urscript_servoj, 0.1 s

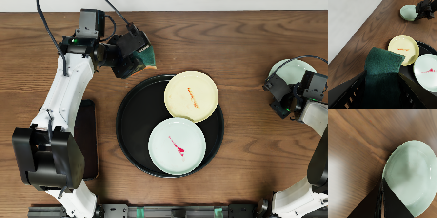R joints -19 104 50 -7 -11 -60, 383 -348 21, 51 2 -86, 61 -72 34, 3. L joints -5 106 91 -47 35 51, 434 116 196, 33 -60 -73, -89 -45 -4, 53. Camera 29 38 894, 34 1 -94, 0 -100 -1
servoj([-0.3400, 1.8118, 0.8763, -0.1180, -0.1912, -1.0396]) # right
rq_move(246) # right
servoj([-0.0930, 1.8455, 1.5847, -0.8207, 0.6102, 0.8823]) # left
rq_move(109) # left

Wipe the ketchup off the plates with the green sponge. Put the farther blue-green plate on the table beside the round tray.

servoj([-0.3415, 1.8300, 0.8828, -0.1301, -0.1905, -1.0401]) # right
rq_move(188) # right
rq_move(218) # left
